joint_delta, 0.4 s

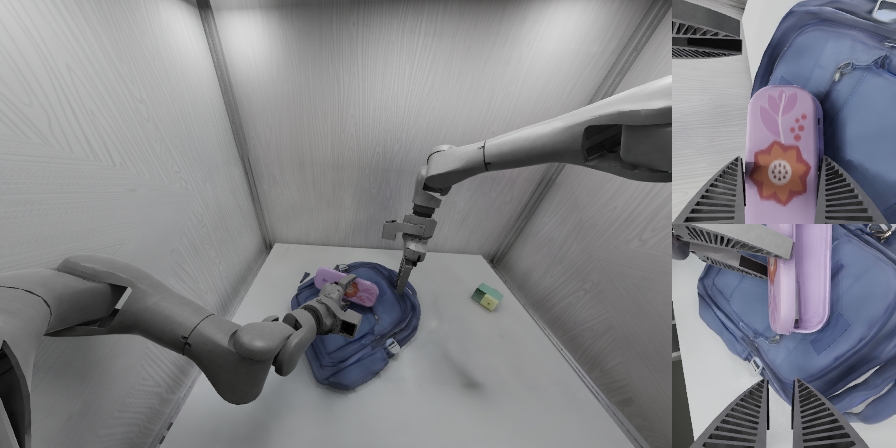R joints 65 -38 -133 -93 64 -49 60, 432 -176 178, -29 17 -94, 90 -28 -33, 25. L joints -16 49 123 -149 10 75 12, 454 -23 138, 73 -44 -51, -45 25 -86, 83. Base. Camera 45 26 675, 83 0 -55, -1 -100 0

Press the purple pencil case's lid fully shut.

R500500500500500500500502 L427476390504369491324495 B500500500
